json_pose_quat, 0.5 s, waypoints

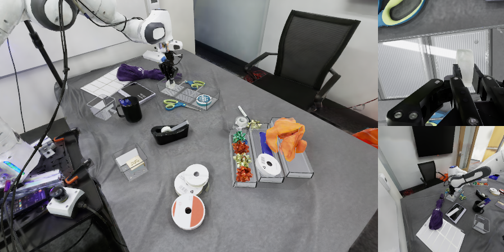R 725 162 63, -2 -8 -100, -18 98 -7, 19. Camera 268 -724 632, 39 62 -68, 82 -57 -6
{"arm": {"position": [0.725, 0.162, 0.063], "rotation": [0.014, 0.092, -0.995, 0.037], "gripper": 0.019}}

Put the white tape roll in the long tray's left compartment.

{"arm": {"position": [0.735, 0.164, 0.059], "rotation": [-0.002, 0.087, -0.996, 0.038], "gripper": 0.036}}
